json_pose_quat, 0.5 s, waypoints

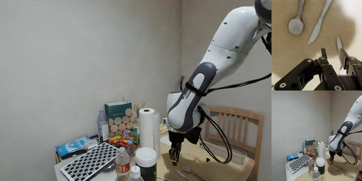R 544 -21 92, 1 0 -100, -35 93 -1, 30. Camera 175 471 539, 80 -58 -15, -59 -80 -4
{"arm": {"position": [0.544, -0.021, 0.092], "rotation": [0.006, -0.180, 0.984, -0.004], "gripper": 0.030}}

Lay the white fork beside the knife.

{"arm": {"position": [0.588, 0.031, 0.082], "rotation": [0.000, -0.294, 0.956, 0.001]}}
